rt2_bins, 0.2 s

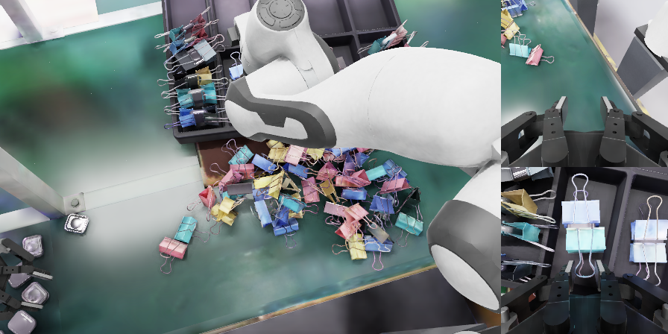R 642 -61 118, 22 3 -97, 9 -100 -1, 25. L 342 418 153, -29 -57 -77, -90 43 3, 40. Camera 158 89 936, 36 -10 -93, -27 -96 0

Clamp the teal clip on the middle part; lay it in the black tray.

0 128 128 128 128 128 128 255 128 128 128 128 128 128 136
